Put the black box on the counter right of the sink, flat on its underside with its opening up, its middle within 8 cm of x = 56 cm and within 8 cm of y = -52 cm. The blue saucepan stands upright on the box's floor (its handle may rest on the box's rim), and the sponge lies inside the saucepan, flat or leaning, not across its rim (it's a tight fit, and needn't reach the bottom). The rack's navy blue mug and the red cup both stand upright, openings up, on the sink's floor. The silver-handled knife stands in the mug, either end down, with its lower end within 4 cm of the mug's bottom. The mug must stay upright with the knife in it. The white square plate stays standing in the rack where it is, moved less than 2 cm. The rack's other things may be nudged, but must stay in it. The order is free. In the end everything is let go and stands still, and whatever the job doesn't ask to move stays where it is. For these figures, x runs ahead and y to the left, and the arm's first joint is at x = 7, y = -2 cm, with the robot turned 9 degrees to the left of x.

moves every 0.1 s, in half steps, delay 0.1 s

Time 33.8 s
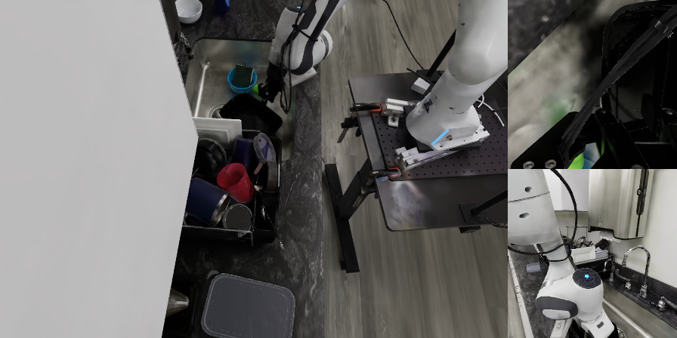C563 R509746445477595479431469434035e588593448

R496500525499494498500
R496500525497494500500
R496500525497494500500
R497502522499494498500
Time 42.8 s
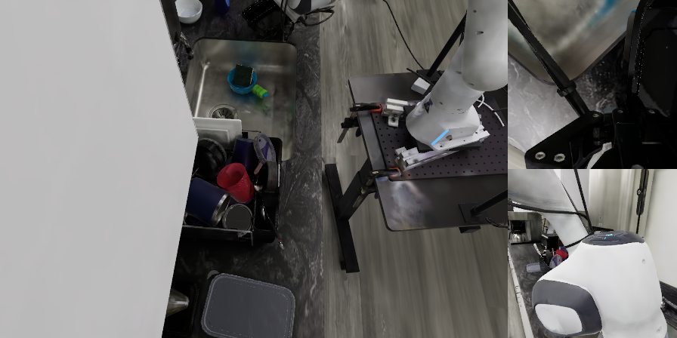C563 R526716515480595525436468570010e591580432

R494502525497516502490
R492502523496516501490
R493502520496516501490
R492502519496516501490
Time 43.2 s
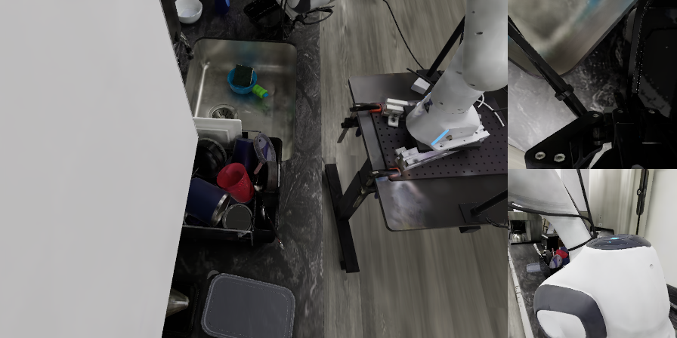C563 R527716518481595526440468573010e590581432

R490502510496512501490
R489502506494508502490
R488500501494506502490
R488500501494504502490
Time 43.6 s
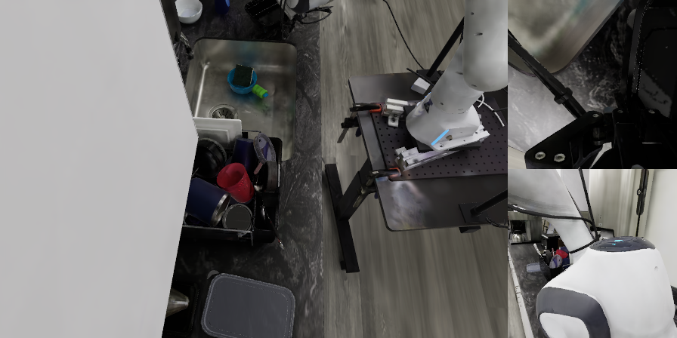C563 R527717519482595527443467575010e588582432

R487498500494504502490
R487498500494504502490
R490498500
R493500500
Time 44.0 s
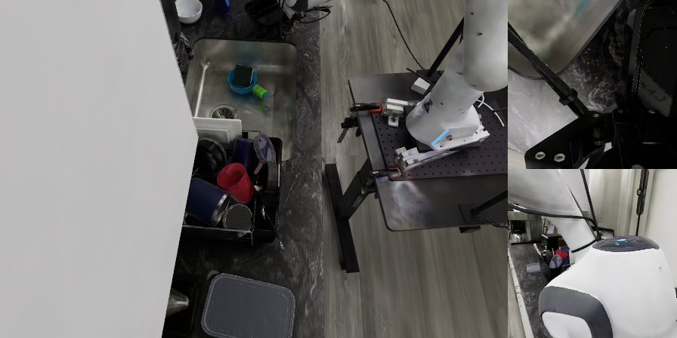C563 R526716519482595526444468577010e588582432

hold
hold
hold
hold
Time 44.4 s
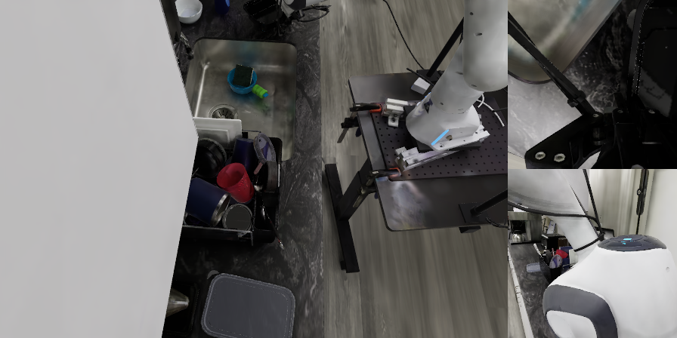C563 R526717519482595525445469577010e588582433

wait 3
R500504500
R500510500
R500520500
R499526498
R497528500
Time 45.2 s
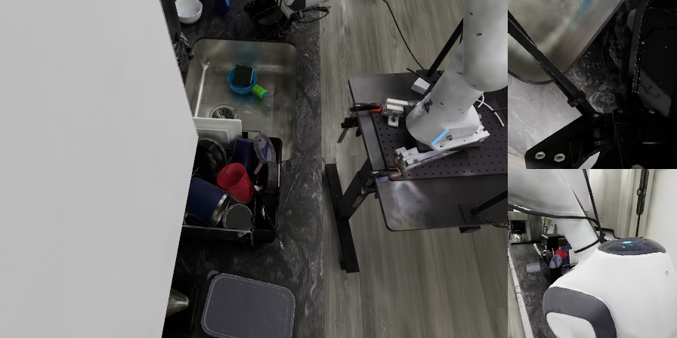C563 R526719518483595524445470578010e587583433

R496526505
R496518508
R498516511
R498516511
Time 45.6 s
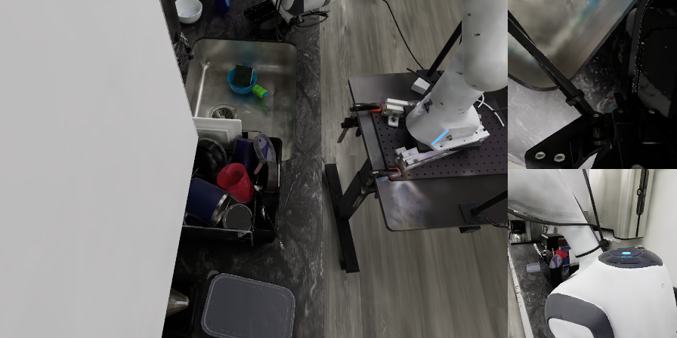C563 R526722518483596524444471578010e586585434

R498518511
R497514510
R499512508
R499512506
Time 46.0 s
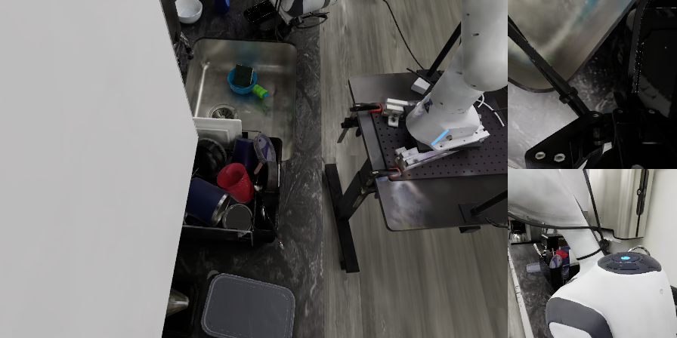C563 R526723518482595524445470578010e585586434

R501510504
R501510504
R502510503
R502508503
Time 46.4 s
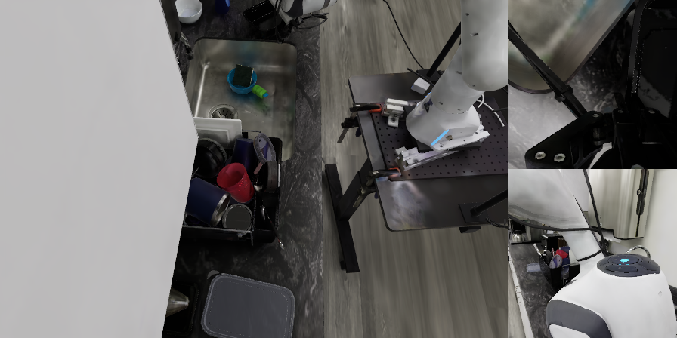C563 R526723519482595525445469577010e585586435

R503506500
R503506500
R503504498499502498521
R503504498499502498521
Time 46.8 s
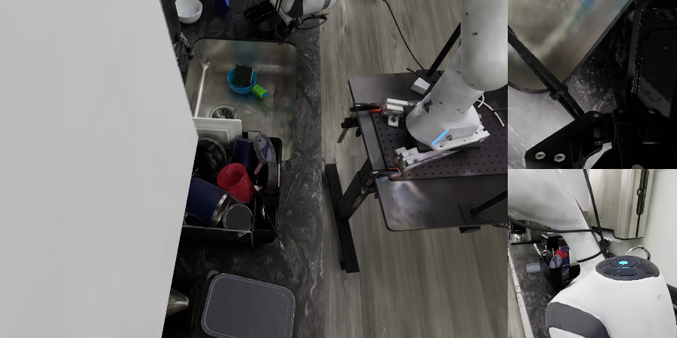C563 R526724519481595525445468577010e585587436

R503504498499502498520
R500496500500502500511
R494488502
R492484503
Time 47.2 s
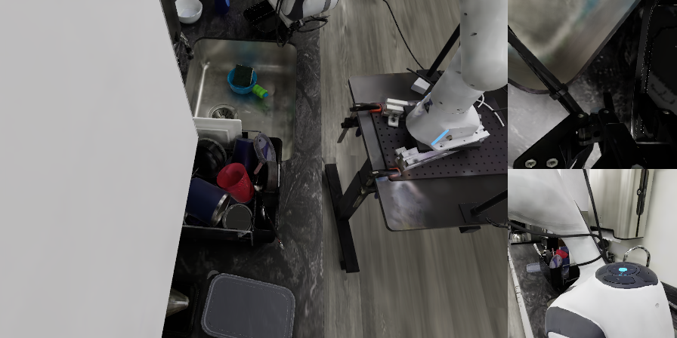C563 R526726519482595525444470577031e585587436

R496486501
R499488498
R502492496
R502492493
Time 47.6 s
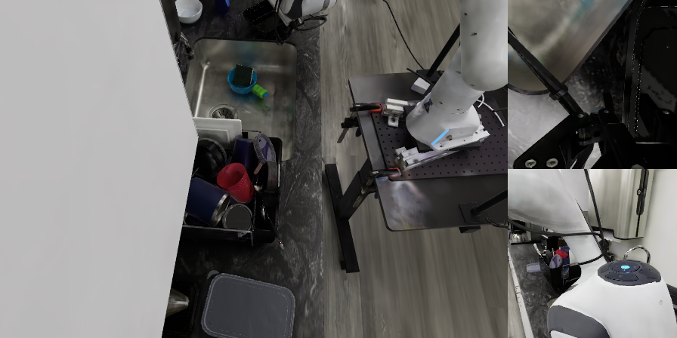C563 R526725520482595526445469577031e585587436

R502494493
R504496492
R505500494
R507500492
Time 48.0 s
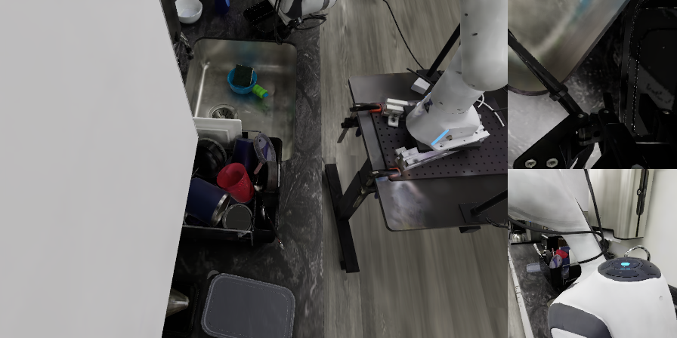C563 R525724520482595526445468578031e585587436

R506500495
R503500498
hold
hold
